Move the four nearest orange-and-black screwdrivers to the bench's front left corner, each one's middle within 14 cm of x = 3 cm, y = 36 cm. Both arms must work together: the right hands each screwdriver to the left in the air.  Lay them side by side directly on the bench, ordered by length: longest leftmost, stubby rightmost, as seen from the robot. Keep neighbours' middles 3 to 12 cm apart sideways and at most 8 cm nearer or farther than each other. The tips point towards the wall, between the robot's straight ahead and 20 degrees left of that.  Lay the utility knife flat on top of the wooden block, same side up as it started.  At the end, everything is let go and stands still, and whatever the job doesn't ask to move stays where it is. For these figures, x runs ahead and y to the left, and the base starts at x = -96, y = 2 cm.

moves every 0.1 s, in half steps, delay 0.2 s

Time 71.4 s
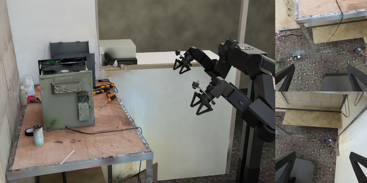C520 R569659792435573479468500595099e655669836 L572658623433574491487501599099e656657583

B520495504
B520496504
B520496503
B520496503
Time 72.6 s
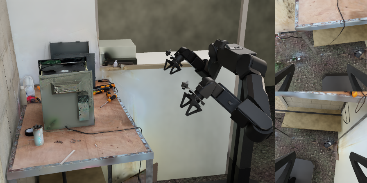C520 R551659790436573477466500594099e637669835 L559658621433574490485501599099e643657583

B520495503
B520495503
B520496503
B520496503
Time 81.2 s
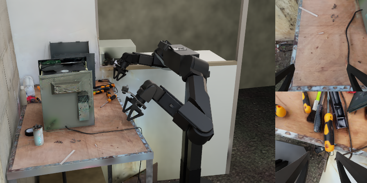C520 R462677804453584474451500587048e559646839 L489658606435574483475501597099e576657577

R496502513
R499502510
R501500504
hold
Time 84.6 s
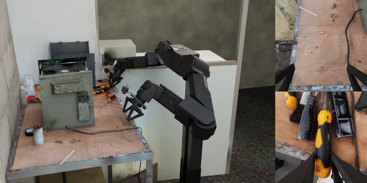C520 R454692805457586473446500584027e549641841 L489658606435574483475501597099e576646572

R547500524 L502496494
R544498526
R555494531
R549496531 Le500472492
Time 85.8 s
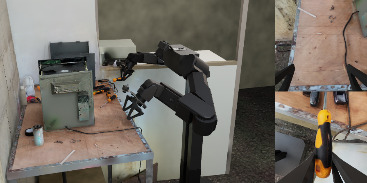C520 R474681815458586473447500584027e570641839 L489657608433573486476497597097e575640570

R480472425485492500490 L493488560518508510493
R478468420484492499490 L495490551518506510500
R486478448489494501490 L497492532510504507500
R490480449489494501490 L497496532511504505493
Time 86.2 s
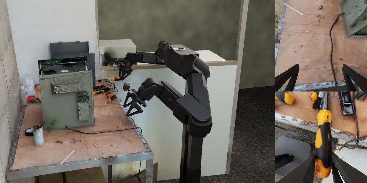C520 R471678805459584465447510584027e567640840 L488656618430571498480483596083e571644571

R487478438484496499490 L499500539515504505493
R482470420484492499490 L497498551519506506500
R489476445491494502490 L501506538512504501500
R500480444489492501490 L499506537512504501493
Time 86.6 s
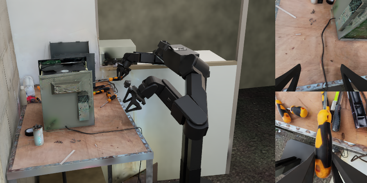C520 R468675794461581456446519582027e561640841 L487653624425566505483474595076e568648573

R507480433482496499490 L498502541516504503493
R508474417480492498490 L497498553519506506500
R507478442487492500490 L500502535512504503500
R510480445487492500490 L502504536510506501493
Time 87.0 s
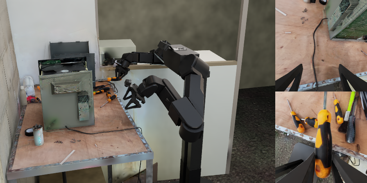C520 R467672783463577448445528579027e556639842 L486652631423563512486465593069e564653576

R511478434482496497490 L501504540514504502492
R518476420482492499490 L499500552517506505500
R515480444487492500490 L501504538512506503500
R516482444486494498490 L500506534512504501500
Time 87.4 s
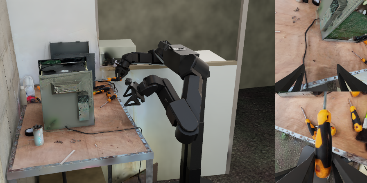C520 R468669771466571439444537574027e552638842 L486651637421559519489457590061e559657579

R513478435482496497490 L499508539516502503500
R520474418482490499490e463506497 L499506554517506505500e477556543
R516480444487492500490e476510497 L503510538512506501500e488544534
R515480444484494499490 L501514538515506500494
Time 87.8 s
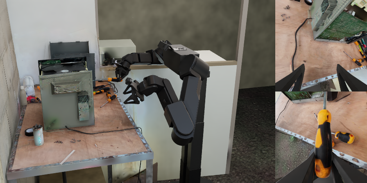C520 R470666760469565431443546569027e547638842 L485650643419553525493449586061e556663583

R515480436480496496490 L499512539514504502494
R521478421482492497490 L500514550518506503500
R518482445488492499490 L503512540512506501500e498546543
R520488446488492499490 L504516537512504501500e503548545
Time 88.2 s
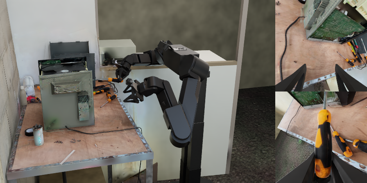C520 R472663748471557423443555562027e540639842 L485650650418547531497442581055e554672590

R517492434480496496490 L498512543515504505500
R526492420478490496490 L501518554518508501500
R520492447486492498490 L499512537513506500500
R516494444482496497490 L500514535513504500500e507538546
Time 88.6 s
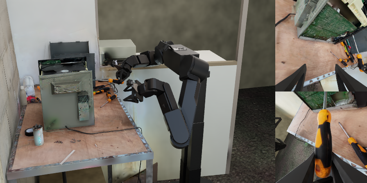C520 R473662738473550418443560556027e532639840 L485651655416542535501436577055e555681598

R516496432478496496490 L496512541516504503500e514546558
R525496416474492496490 L497518553522506502500
R516494444484496499490 L496516534513504500500
R516494446482496497490 L495520532511504497495
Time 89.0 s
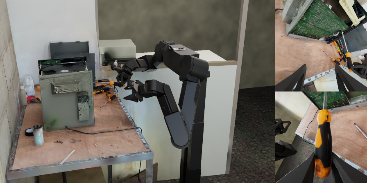C520 R476662727478542412443568547027e526648836 L485651663416534542507430571055e556689608

R515494434480496498490 L492514541514504502495
R520494418474494496490 L495522553519506499500e526542574
R515494444482496497490 L497520539514506496500e519530556
R507496454484498497490 L493520531514502496500
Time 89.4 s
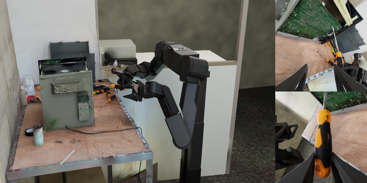C520 R479663713481531407444574536027e521663827 L485651670415525547513424564050e560696618

R504498451484498499490 L492512533512504501500
R508498446483498495490 L496520536513504498500
R505498456487498496490 L495518532511504497500
R501496467490500499490 L495514530509504498500
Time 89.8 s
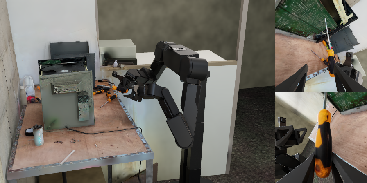C520 R482663703484521404444579527027e519673818 L484652675416519550516420558050e564700627

R499498475492500500490 L495514524507504496500e510510530
R502496480492500500490 L497514524507504496500e509510532
R499496481492500500490 L494510519509502498500
R499496481492500498490 L496514520507504496500
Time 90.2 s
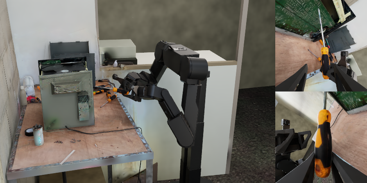C520 R483663697486517402445581522027e518679812 L484653679416516552518418554050e567703633

R497496480494500498490 L495512517507502496500
R497496480494500500490 L494510519507502498500
R499496483494500500490 L498510522507504498500
R499496489 L497512518506504495500e503504518
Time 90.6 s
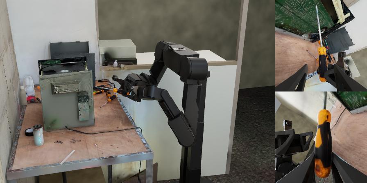C520 R484663694487514402445582519027e518681810 L484653680416514552519417553050e568704636

R498494493 L497510516504504495500e500504515
R497494495 L495508511
R497494495 L497508512
R497494497 L497508512
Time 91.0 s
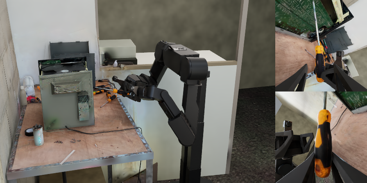C520 R484664693487513402446582518027e518682808 L484653681416513553519416551050e569704638

R497494497 L497506510
R497494497 L500504508
R498496499 L501502504
L501500502
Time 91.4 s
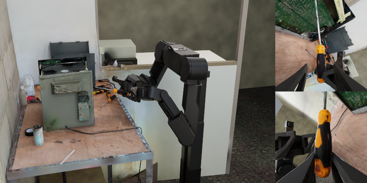C520 R484663693487512402446582518027e518683808 L483654681416514553518416551050e569704639

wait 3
L477506520502500499500
L455514539
L461512534
L462504522
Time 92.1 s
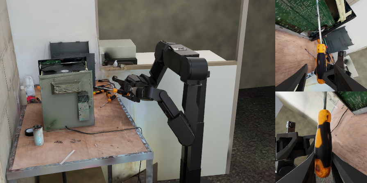C520 R484663692487512402446582517027e518683807 L481656684417514554517415549050e568704639

L459500517
L460500522
L468498518
L481498507500498500485
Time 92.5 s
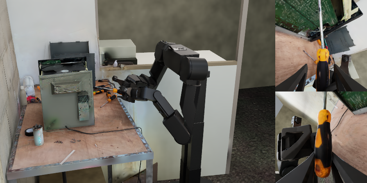C520 R484663692487512402446582517027e518683807 L474658689417515554517414549050e563705644

L489494501499498502485
L494490498499498502493
L494492498
L494490498
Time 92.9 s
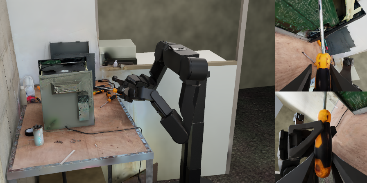C520 R484663692487512402446582517027e518683807 L472659691417515554516414549033e561704645

L496490499
L496492499499500502466
L498496499499500502466e494498492
L499498498500500500475
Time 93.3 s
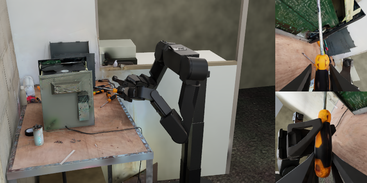C520 R484663692487512402446582517027e518683807 L471658690417515553516414549034e560704646

L501500498500500500475
L500498500499500502476
R500500500500500500514
R500500500500500500514
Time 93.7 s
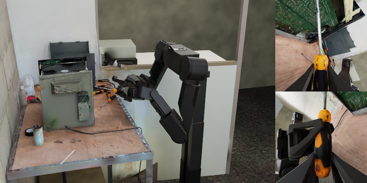C520 R483663692486512402446582517027e518683807 L471658691417515553516414549025e559704645

R500500500500500500513
hold
hold
hold
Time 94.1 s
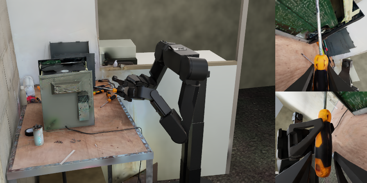C520 R483663692486511402446582517039e518683807 L471658691417514553517414549025e559704645

hold
R501498511
R504498522
R503498547504500501500 L507500483495500494490
R505500566508498500500 L512500468492500491490
R494500561515498506500 L519488443485498494490
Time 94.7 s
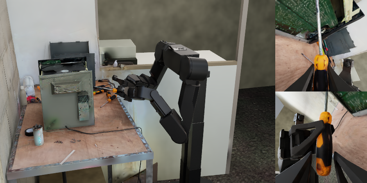C520 R483662694486511402445582517039e519682809 L471658690417516554515414549025e559704644

R489504545521496508500 L527482431482498490490
R488500532518494510500 L524478426481496492490
R483496530519494512505 L523478428481496494490
R478498531521492513505 L527484429482498490490
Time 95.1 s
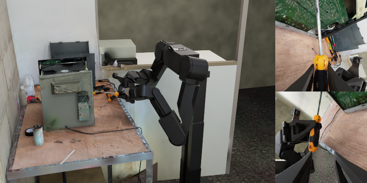C520 R483664704488521403442578524039e521673819 L475660681421531552507419558025e555700633

R476498532523494513500 L526486426480496490490
R471502533523496513500 L516488423479496492490
R471502533524496511500 L515496427480498490490
R469504533524496511500 L513502427483496489490
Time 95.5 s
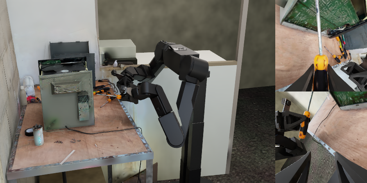C520 R482664709493532406436571529043e517666823 L479659669423544547499426567025e552693617

R471504533523496513505 L507506427483496489490e524440413
R471506533523496513505 L501514425483498487490e529436415
R476508532524494511500 L496518413477494487490
R476508532524494509500 L497524420482494484490
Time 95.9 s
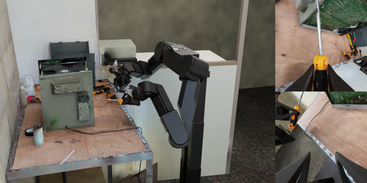C520 R477664715493547412428559537046e513658826 L482661654429557541493436577025e555682600

R473510534524496509500 L496522422484494485490
R473512534524496511500 L496522415484494485490e537432438
R476516532524496511500 L496522415482494484490e535422437
R476518532524494511500 L495518405475492486490
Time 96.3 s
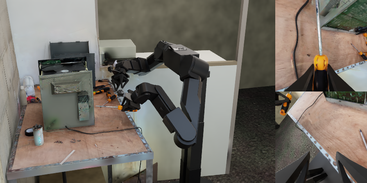C520 R473666721494560420422547541048e510652828 L483665641435569533487448584025e561672588

R476518532524494509500 L496524422482496484490
R473518536524496509500 L499528425485496481490
R475516534522496509500 L499526418482494482490e522432463
R475518536524496509500 L498524414482494484490e519424464
